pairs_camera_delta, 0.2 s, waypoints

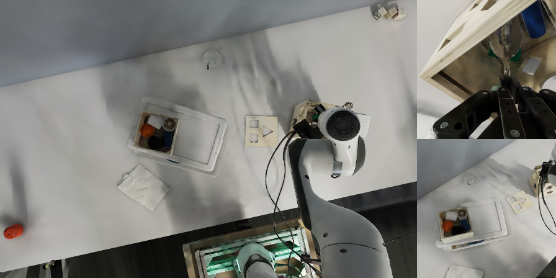R 439 -71 846, 38 -13 92, -60 -79 14, 10. Camera 963, -1 -4 -100

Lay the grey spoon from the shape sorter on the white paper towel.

position x=-2 y=-1 z=-53 rotation rx=-0.2 ry=+0.1 rz=+0.1 grip=-10
